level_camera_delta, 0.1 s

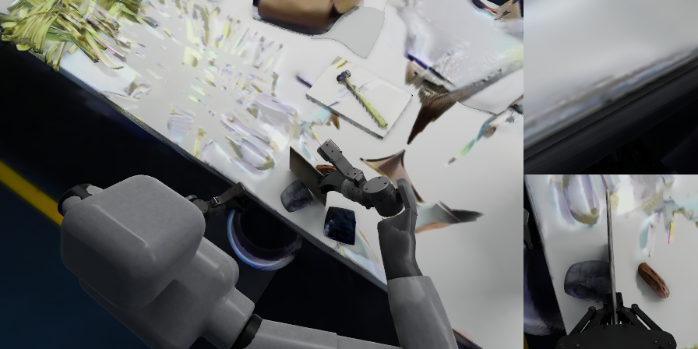R 180 813 250, -34 83 44, 76 -3 65, 4. L -59 1131 251, 67 67 32, 50 -9 -86, 9. Camera 1014, 0 95 30, 100 0 0

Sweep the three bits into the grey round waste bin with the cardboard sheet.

R485500484496499505496 L500500500500500500491
